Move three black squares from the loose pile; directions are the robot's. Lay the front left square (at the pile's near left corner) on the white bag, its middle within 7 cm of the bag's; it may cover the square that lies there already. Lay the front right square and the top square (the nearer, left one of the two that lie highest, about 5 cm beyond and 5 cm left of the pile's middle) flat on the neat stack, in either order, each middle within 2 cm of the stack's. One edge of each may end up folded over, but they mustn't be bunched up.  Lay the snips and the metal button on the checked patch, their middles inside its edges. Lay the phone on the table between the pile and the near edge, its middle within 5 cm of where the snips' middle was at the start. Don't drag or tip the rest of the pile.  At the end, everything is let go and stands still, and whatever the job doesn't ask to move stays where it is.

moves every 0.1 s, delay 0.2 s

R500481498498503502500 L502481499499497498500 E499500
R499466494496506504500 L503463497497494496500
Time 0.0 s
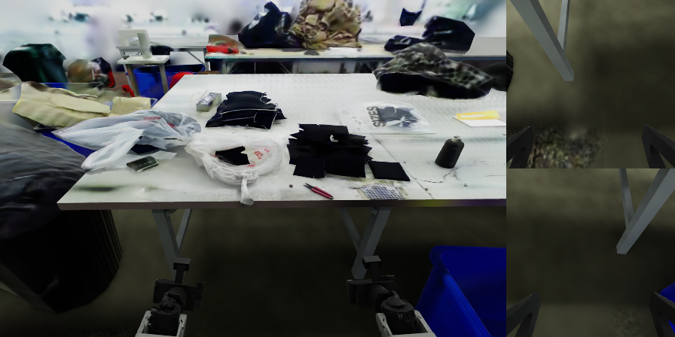C533 R586683368507559580599487501090e578656216 L444684367492561579599517498089e451656216 E500533

R497451495497508505500 L506449498498493494500
R494450496497507506500 L509447500498493493500
R494453495496507506500 L508450499497493494500
R495452495495507505500 L508448498497493494500
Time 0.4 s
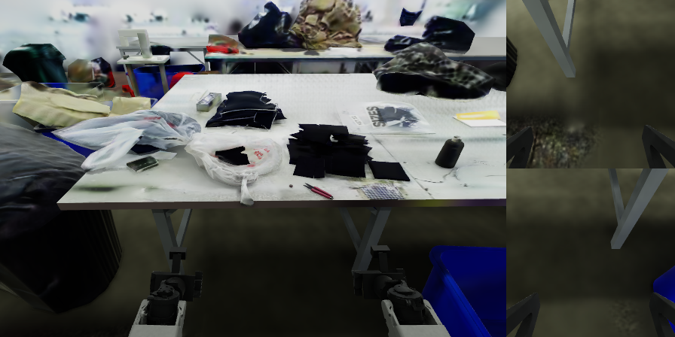C533 R588670366512563577599490493090e575656217 L444671366489564576599511505090e454656218 E500533

R499449494494506504500e616469522 L504446496495495495500e381467524
R506444493492508503500e620470532 L492441494493492497500e384469535
R508441490489508503500e620464541 L495436493491493496500e390465543
R505437488487506503500e598458537 L501432492489495496500e413459539
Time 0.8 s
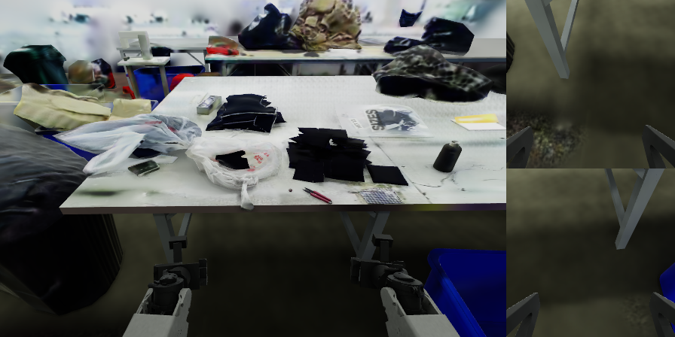C534 R582658362512564576599499485090e579653217 L445659362488564576599502514090e444652217 E500533

R502438487488501503500e586448532 L500436491490499496500e425450533
R503452488488500501500e563447523 L497450491490499499500e446449524
R505469490488501499500e541452515 L496466493490499501500e467455515
R505475494492498498500e530455509 L496473497494502502500e477458508
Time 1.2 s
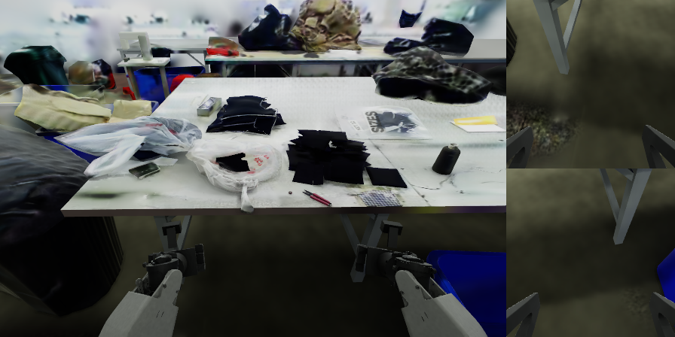C534 R586648363513569572598503480090e601649225 L448649364489569571598497518089e429649227 E500533

R501484497494499499500 L498483498495501502500
R500483497495497500500 L499482497496503500500
R499489497493500500500 L498485498494500501500
R501482498495498500500 L497480498496502501500
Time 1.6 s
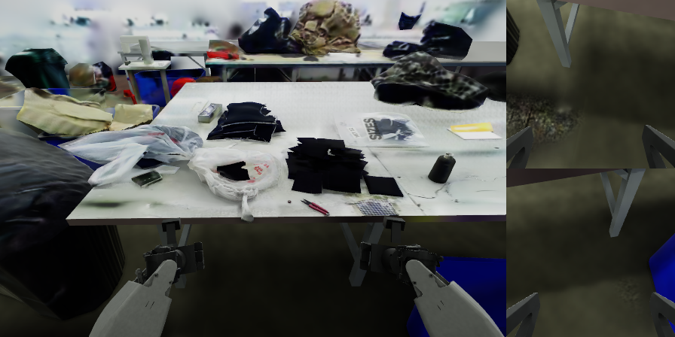C534 R587649359514574566598500479090e610645226 L447650362490574567599498516089e418646230 E500533

R503486499494500499500 L499485498494500501500
R502480499496498500500 L498479499496502500500
R501485498494500499500 L498482499494500501500
R501482498495498501500 L496478499496502501500
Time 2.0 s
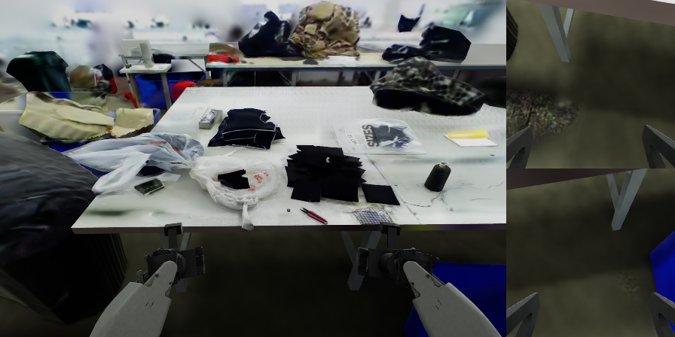C534 R590653363511577562598500482090e617643231 L451654364491577563599498516089e421644233 E500533

R501487498495499500500 L497485499496501501500
R502490499495501498500 L498490498495500502500
R502486499495499499500 L496484499495501501500
R497488497494499501500 L499485498495501501500
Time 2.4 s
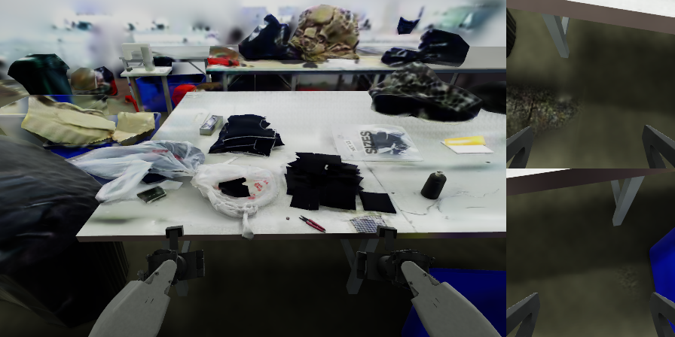C533 R589658360510580559599500484090e618642230 L449658361492580559599499515089e418642231 E500533

R501480498495498501500 L497477499496502501500
R505483499495501499500 L495481499496500502500
R504479499496498500500 L495478499496502501500
R502486498494500499500 L497484498495500501500
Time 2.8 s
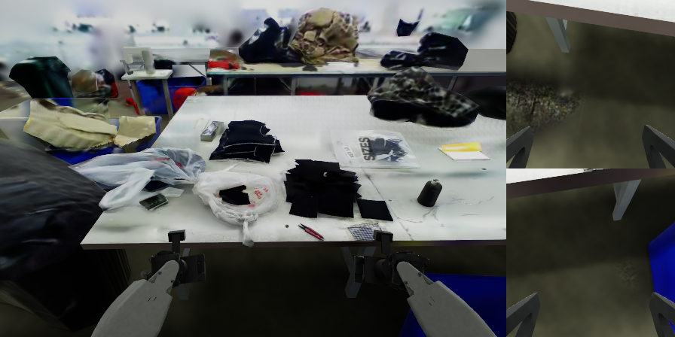C533 R587662361509583555599500484090e617641232 L448663364494583555599499513089e415641235 E500533

R500482498495498500500 L498479499495503500500
R503485499495500499500 L495483499495500502500
R502479499495498500500 L494477500496502501500
R502485498494500499500 L494482499495499502500
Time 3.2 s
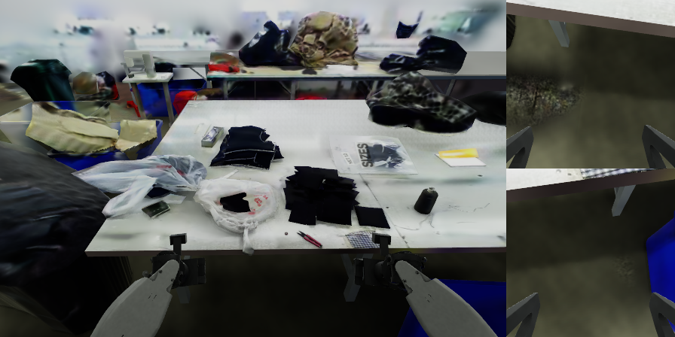C534 R588669359508586551599500485090e619641231 L449670361496586551599499511089e412641235 E500533

R504480498495498500500 L499479498495502500500
R505485498495501499500 L496483498495500502500
R503479499495498500500 L496477499495502501500
R501485498495500499500 L495482499495500502500
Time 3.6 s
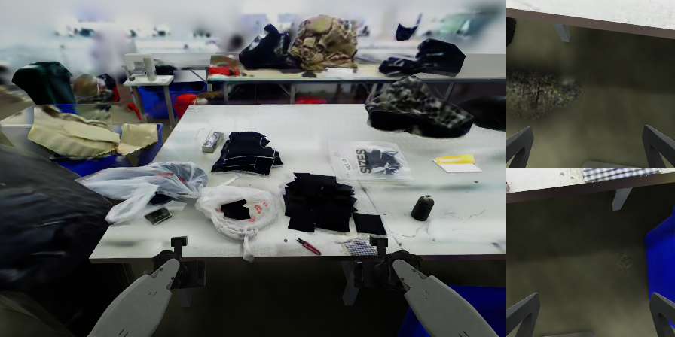C534 R587673359507588546599499487090e621639233 L448674360496588547599499511089e410640236 E500533

R501479498493499500500 L495477500495502501500
R505483499495501499500e521451513 L493482500496499502500
R506479498494500500500e573402542 L492477498495500501500e426402542
R512478503497501498500e570406547 L494481499496500502500e419398551
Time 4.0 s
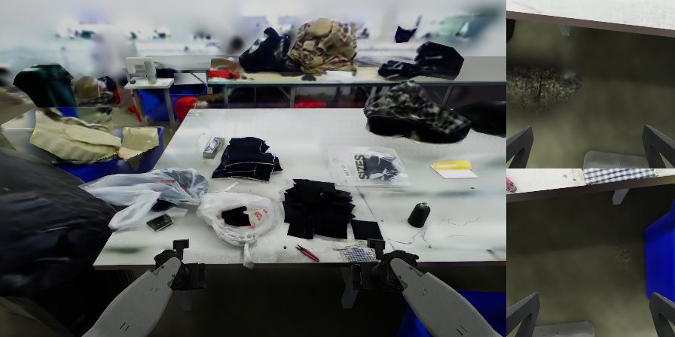C534 R586678358505591541599500488090e624637236 L448679361497591542600500508089e406638240 E500533

R517469505495501498500e568401553 L491475498493501501500e411384561
R518464502492500498500e564394556 L473463500492499503500e415374564
R520460498489500499500e559387556 L467455499489498503500e421366564
R523453496487501499500e555380556 L466450495487498503500e427360563
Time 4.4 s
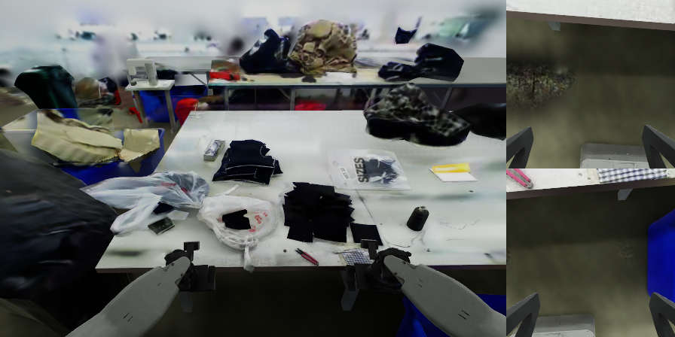C534 R582681359504592538600499492090e636626246 L453682361500592539600498505089e398631247 E500533

R525446496486501499500e552373556 L464447491484498503500e433355560
R529439495484501499500e548367554 L459441489482497503500e438350558
R532445494485502499500e544375547 L455445489483496503500e443358551
R535451493486504498500e539383540 L451450489484494503500e448366543
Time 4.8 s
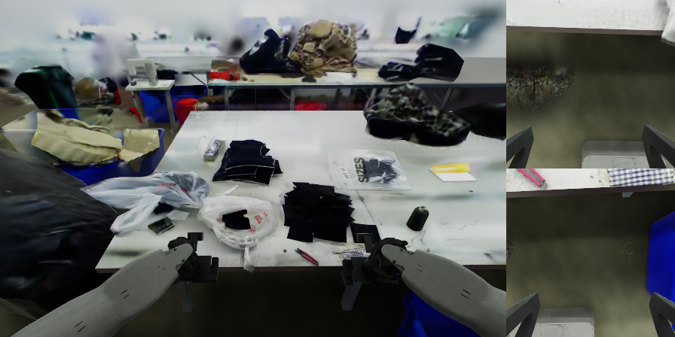C534 R579676360501594535600500496090e642614255 L457676363502593537600498500089e390618257 E500533

R536445492485504499500e536382538 L449444488483494503500e452365540
R537450492486504499500e532391532 L448449488484493503500e457375533
R537455493488505499500e529401526 L448454488486493503500e461386527
R537448493486505499500e526405523 L448447489484493503500e464390523
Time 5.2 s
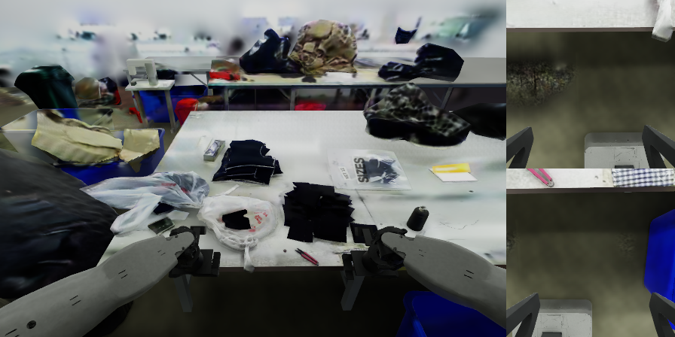C534 R578670360501595530600500499090e646602262 L458671363503595532600498497089e386606265 E500533

R535453494488505499500e523417517 L450452490486493502500e468402517
R534447495489503500500e520422511 L452446491487495501500e472408511
R530453496489504499500e513427510 L456450492487493502500e479414509
R527450498490501500500e510435505 L460446494489496501500e483421504
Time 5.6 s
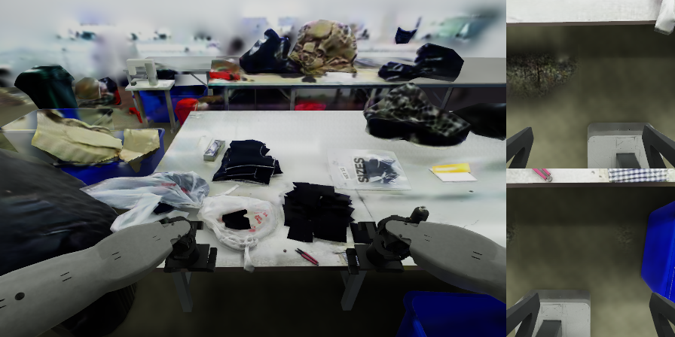C534 R580665359501597524600499499090e650590267 L455666362502596526600499497089e382593270 E500533

R521461500491502500500e504448506 L467457497489495501500e490435504
R516465504495501500500 L474460500492499500500e494450501
R508480501495501499500 L483473503494498502500
R504484494494498500500 L491478500497501500500
